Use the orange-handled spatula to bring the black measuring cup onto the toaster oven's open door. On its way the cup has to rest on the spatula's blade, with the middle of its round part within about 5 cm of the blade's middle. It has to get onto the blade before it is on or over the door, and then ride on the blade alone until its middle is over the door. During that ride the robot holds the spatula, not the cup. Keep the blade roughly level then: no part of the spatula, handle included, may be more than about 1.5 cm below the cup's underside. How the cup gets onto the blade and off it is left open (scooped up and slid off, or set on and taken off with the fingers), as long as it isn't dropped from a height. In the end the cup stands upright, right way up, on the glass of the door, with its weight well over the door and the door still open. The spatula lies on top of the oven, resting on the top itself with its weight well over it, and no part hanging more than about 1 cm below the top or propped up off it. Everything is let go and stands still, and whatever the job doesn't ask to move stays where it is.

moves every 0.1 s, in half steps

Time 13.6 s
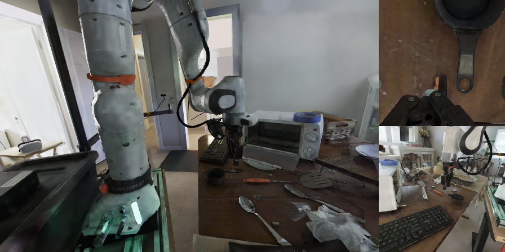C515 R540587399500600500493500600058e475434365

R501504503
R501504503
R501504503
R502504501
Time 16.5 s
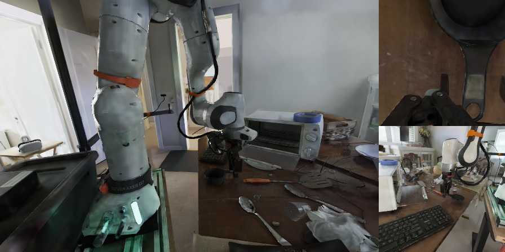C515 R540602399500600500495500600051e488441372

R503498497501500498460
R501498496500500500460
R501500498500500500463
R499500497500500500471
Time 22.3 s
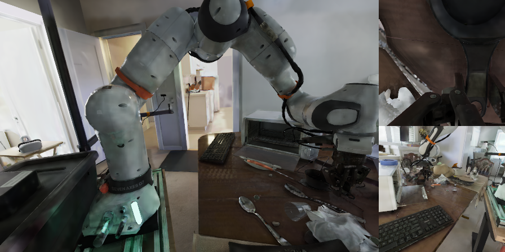C515 R618600357500600498600500505028e519469368

R509504510506504500490
R507504509
R504502506
R502500505
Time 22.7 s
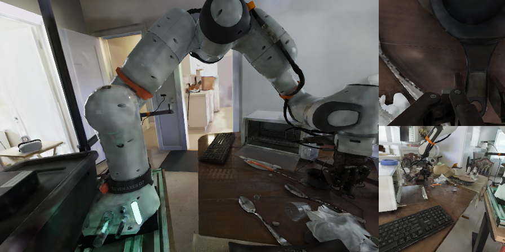C515 R619601358500600500600500504028e520470368

hold
R497498501
R496498500
R496498500
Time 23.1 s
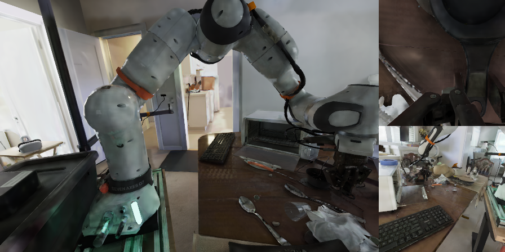C515 R619601358500600500600500503028e520471367

R496498500
hold
hold
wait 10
R498498499498498499518
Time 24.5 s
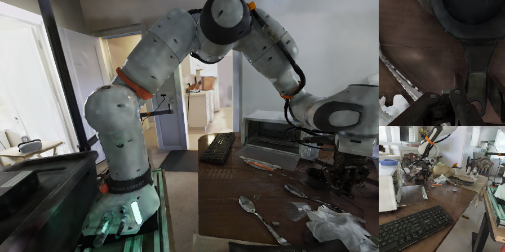C515 R619601358500600500600500503028e520471367

R498498499498498499518
R498498499498498499518
R498498499498498499511
hold
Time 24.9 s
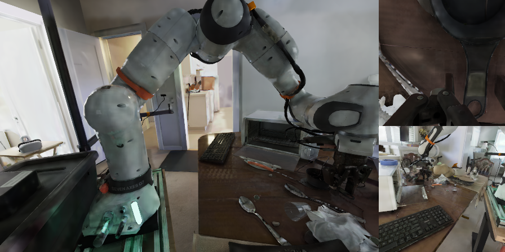C515 R619601359500600500600500504046e520471367

hold
hold
hold
R497500497
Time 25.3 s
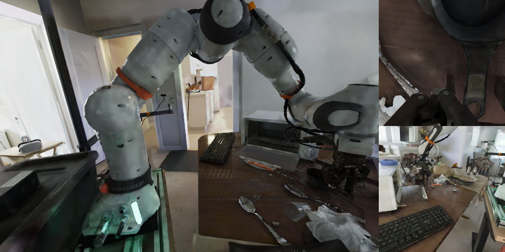C515 R619601359500600500600500504045e520470368

R498500495
R500498496
hold
hold
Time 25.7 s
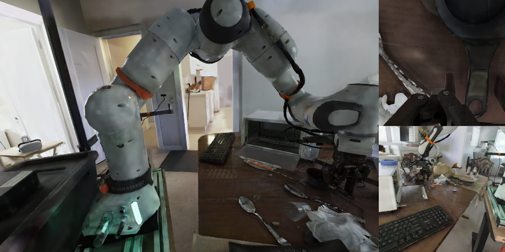C515 R619601358500600500600500504045e519470368

R490460509
R478420520
R462410533500482500500
R443416545501462503500
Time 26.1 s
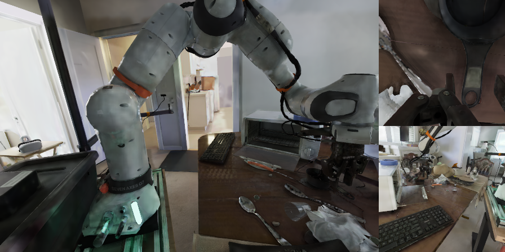C515 R618594360501600499600499507045e516465368

R425444553502442505500
R415472556502428505500
R413490557503418503500
R416496559502414501500
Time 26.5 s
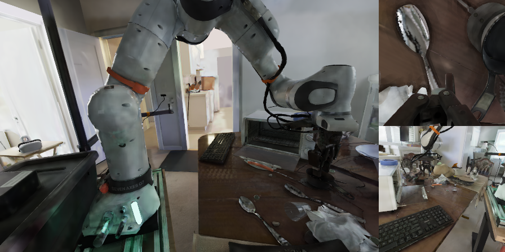C515 R608587368499600499592501540045e509456369

R418496559502414501500
R420494560503414499500
R423492559503414499500
R425490558503412499500
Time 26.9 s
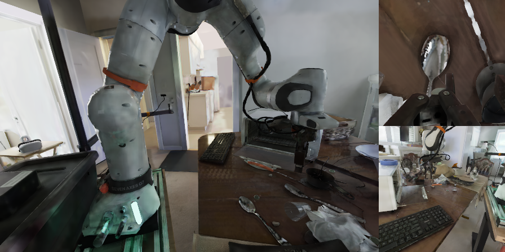C515 R594587379499600499560502580045e502450368

R426490556503412499500
R428490556503412499500
R453490536503440497500
R477492517503466497500
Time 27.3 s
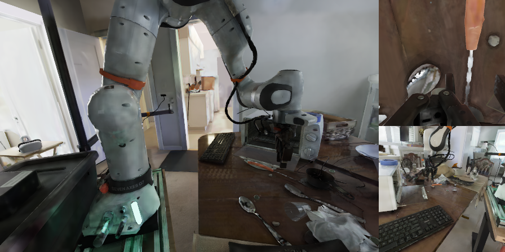C515 R583587387499600499524501597045e497445368

R496492500501486496500
R507494494501494496500
R510496495
R511498498
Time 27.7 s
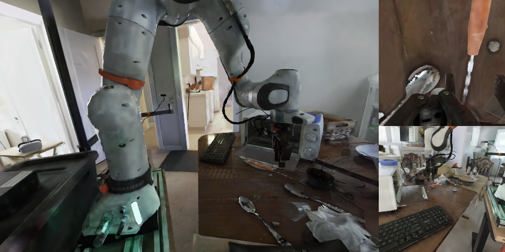C515 R582586387500600499520501598045e496444367

R509498499
R506498500
R506498502
R503500503
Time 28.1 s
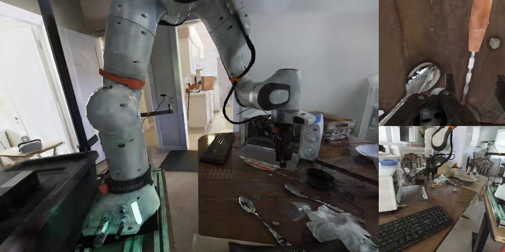C515 R583586387500600500520500598045e496444366

hold
hold
hold
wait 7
R501532503499502502489
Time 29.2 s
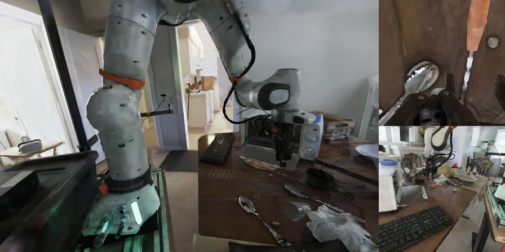C515 R583586387500600500520500598044e496445367

R502562505499502502489
R504576508499502502491
R505580508
R507572509
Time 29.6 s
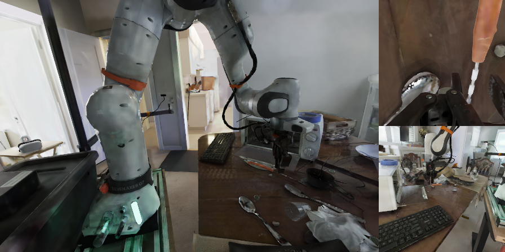C515 R583593387500600499519501598034e500448368

R508554507
R508538507
R508524507
R508514507
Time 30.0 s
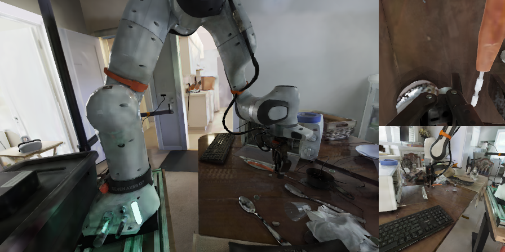C515 R583599387499600499519501598034e504451369

R506510507
R504508506
R504508506503504499466
R502508505503504499466
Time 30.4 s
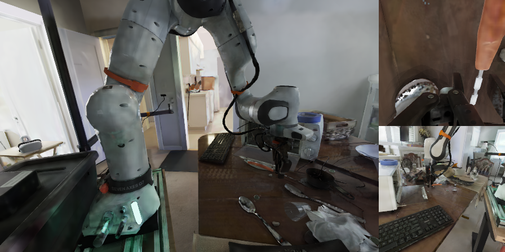C515 R583600387500600499519501598027e504451369

R502508505503504499469
R500506504502504501478
R501504503502502501487
R502502501500502500495
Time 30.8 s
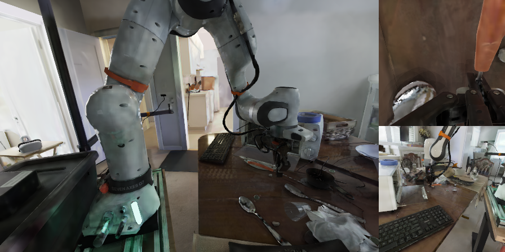C515 R584600388500600500521500598005e504452369

R500502500500500500495
R500500500500500500495
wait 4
R500492500
R500484500501500498495
R496452492501494496495
R495422485501490496495
R487400484500484496495
R471390485500480496495
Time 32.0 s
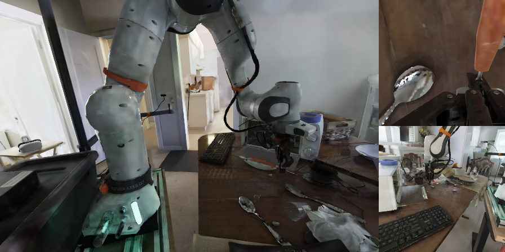C515 R586594388503600501519499598005e501449368

R436406500498470499495
R408426513497460501495
R408450513497462503495
R402466521497460503495
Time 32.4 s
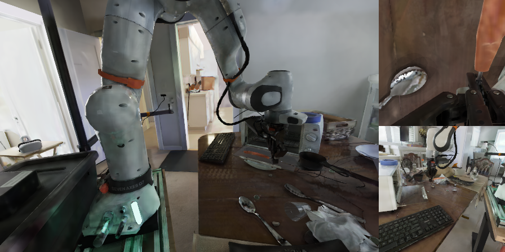C515 R578586391503600502504498600005e493443366

R403474526497458501495
R411478527496462499495
R411478533497458497495
R410478537497456497495
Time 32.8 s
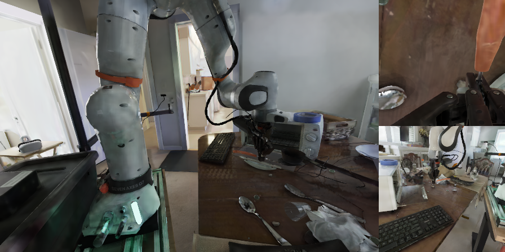C515 R567586397501600502486498599005e488440366

R422478531497460497495
R423476535497458497495
R421478539498454495495
R436478529500462496495
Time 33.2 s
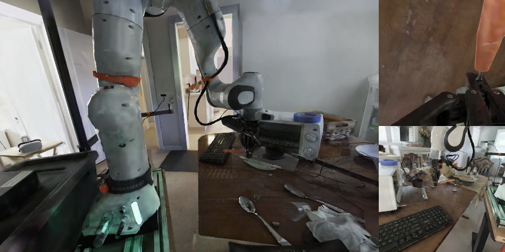C515 R557585405500600502468498595005e484438367

R434484533500458496495
R433488537500452496495
R449496528493456508495
R467502515486462520495
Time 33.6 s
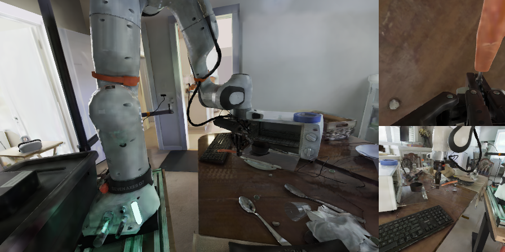C515 R549586412498600502450497587005e482437368

R492476505477472534495
R516454504474482542495
R534436511470488546495
R541430515469490548495
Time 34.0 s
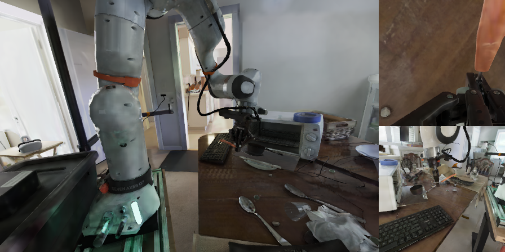C515 R549579413477597490445496584005e486439370

R541442517471492543495
R539458515476492536495
R530480507483494523495
R520492499486494514495
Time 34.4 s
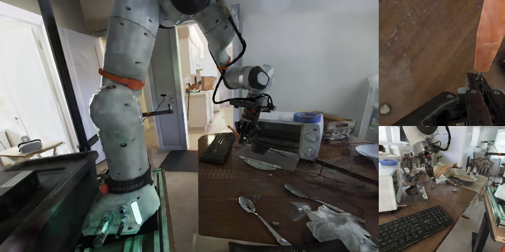C515 R553573416462591482445494583005e494445374

R486490480489494507495
R459480461490494503495
R438472449491494501495
R425466442493494502495
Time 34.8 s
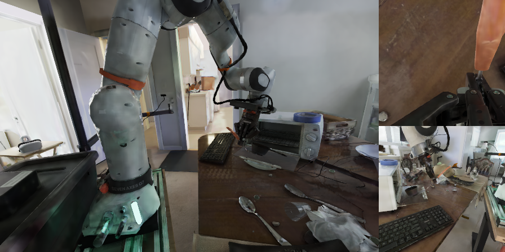C515 R551574414459589480445493583005e494446374

R429464444494494500495
R429442444494494498495
R427422443497494497495
R441428452497494497495
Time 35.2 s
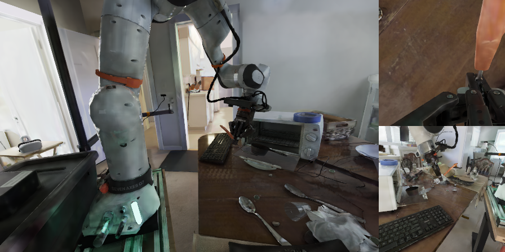C515 R543570409459589478445495583005e488441371

R454442462
R465462472
R472476477
R477484481
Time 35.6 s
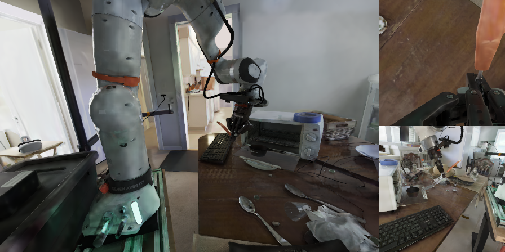C515 R540565407460589478444496583005e482438369

R479484482
R484484486
R489486490
R496490494
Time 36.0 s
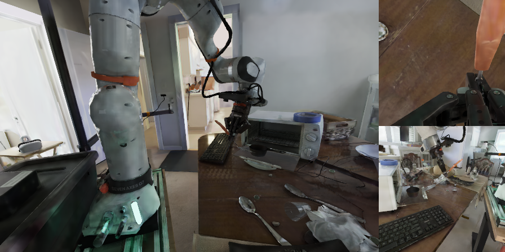C515 R538564406460589477443495582005e481437368

R500496496
hold
R503504499
R503504499
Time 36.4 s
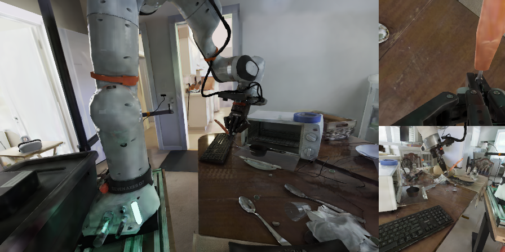C515 R538563405460589477443496582005e480436368

R504504500
R504504500
R504502500
R504502501
R504502501
R504502501
R504502501
R503502503
R503502503
R503502503
R503502503
R503502503
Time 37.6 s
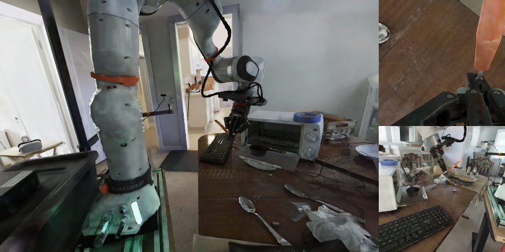C515 R538563405460589477443496582004e480436368

hold
hold
hold
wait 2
R512466519507508486495
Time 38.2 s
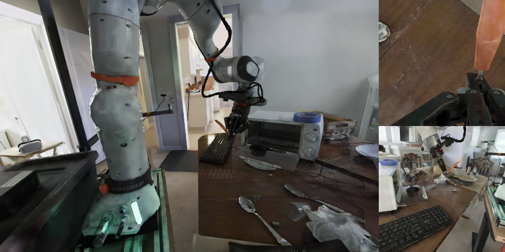C515 R538564406460589477443496582004e479436368

R523432541514516473495
R533402561520524463495
R531380571524528458495
R533380578526530454495
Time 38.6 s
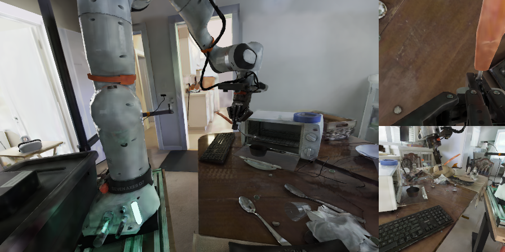C515 R546552414474596487449498586005e473433366

R535388579526530454495
R536422575524526460495
R540450570521524467495
R539474561518520475495
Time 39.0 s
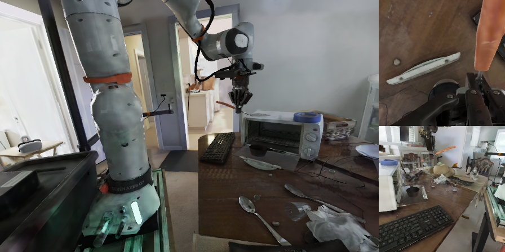C515 R553539425492600498458499591005e464431363

R548488560513518481495
R558494562512514485495
R563496560509512488495
R573506563508510490495
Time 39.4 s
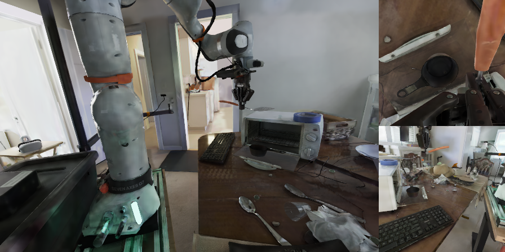C515 R561536434502600505463496593005e467432365

R578514565506510489495
R583518569506510489495
R565516556505508493495
R566516557505508493495
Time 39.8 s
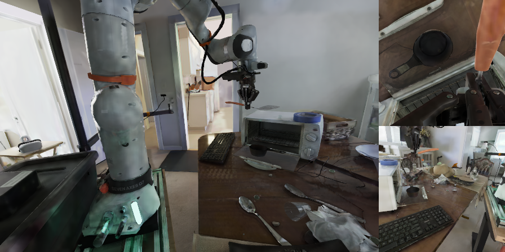C515 R571538442506600506466496594005e476435369

R571514561505508491495
R580514566506508489495
R565512556505508491495
R568514557505508491495
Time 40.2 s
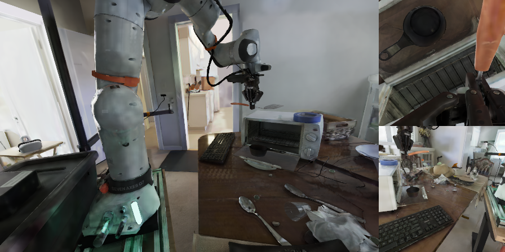C515 R580540449510599508468496595005e483439373

R574514559508508490495
R582514567508508490495
R569512555505506491495
R573512557505508491495
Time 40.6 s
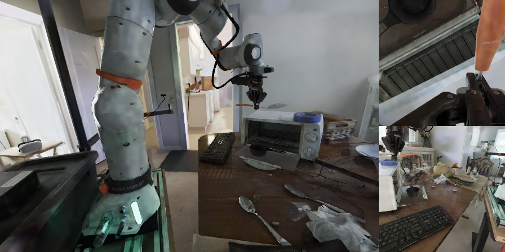C515 R588543457513599510470495595005e490444378

R578512559506508489495
R586512566507508488495
R573510555506508489495
R575512558507508492495
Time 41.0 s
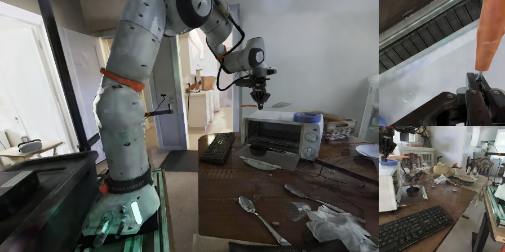C515 R597545464518598511471494596005e497451383

R578514559508508490495
R582512560506508489495
R574512553506508489495
R562520544505508491495
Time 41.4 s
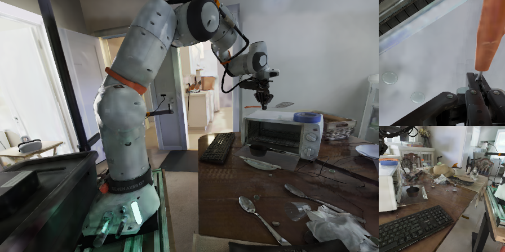C515 R605547471521597513473493596005e502457387

R551524534505506493495
R543524527504506495495
R537520522504504495495
R532512518504504495495
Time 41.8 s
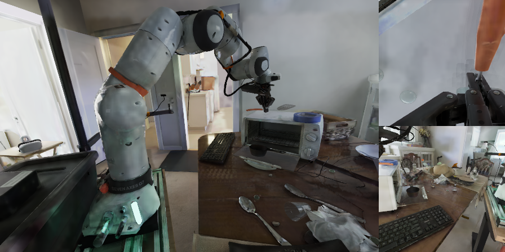C515 R610552475522597513474493596005e505464390

R526508512504504495495
R521508508504504495495
R517508506504504495495
R515510506504504495495
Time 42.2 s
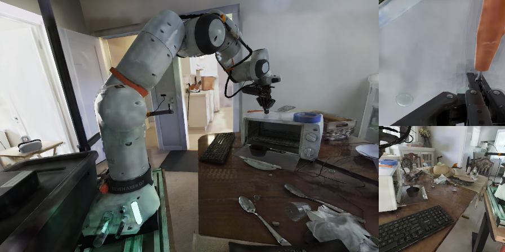C515 R611554475522597513474493596005e506466391

R515512506504504495495
R514508503503504497495
R514502503501504496495
R512500502501504496495
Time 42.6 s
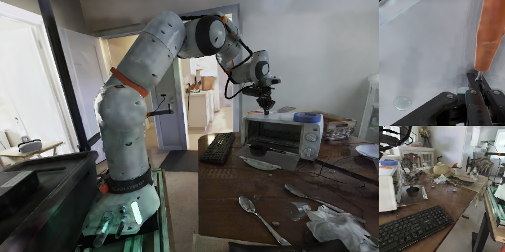C515 R611556476523596514474493596005e507466392

R512500502501504496495
R512500502503504497495
R512500502503504497495
R512500502
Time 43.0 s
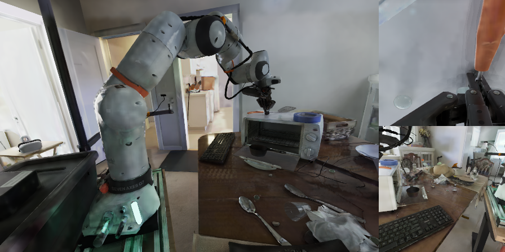C515 R612556476523596514475493596005e507467392

R508500501
R504500501
hold
hold
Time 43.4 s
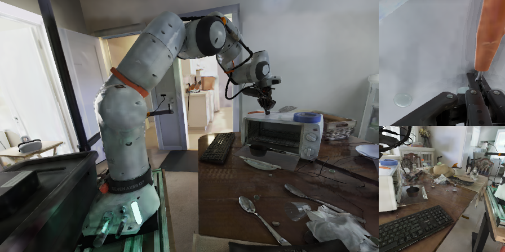C515 R613556476524596514476492597005e507467392

hold
hold
R500500500500500500525
R500500500500500500525
R500500500500500500524
